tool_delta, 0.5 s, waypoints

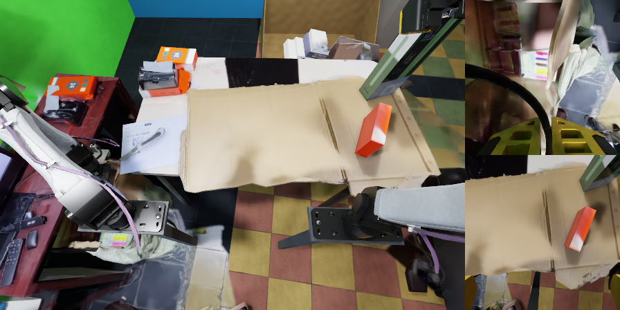R 335 244 344, 2 87 48, 100 -1 -4, 93. L -539 821 288, -24 97 -1, 97 24 3, 3. Camera 744, -2 91 42, 100 2 0

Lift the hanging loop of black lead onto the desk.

R490512529499496504500 L582491398468500451497
